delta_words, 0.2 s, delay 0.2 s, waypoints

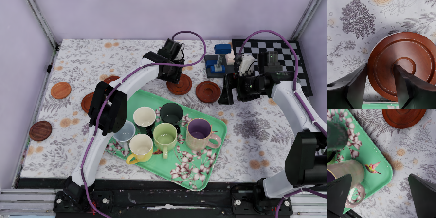R 223 792 510, -50 75 44, 86 33 40, 89. L 16 893 676, 24 82 52, 93 -4 -37, 39. Camera 948, -2 86 51, 100 2 0

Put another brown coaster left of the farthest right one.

R right 0 L left 2 down 28 near 6 tipaway 1 ccw 1 tipleft 2 close 15
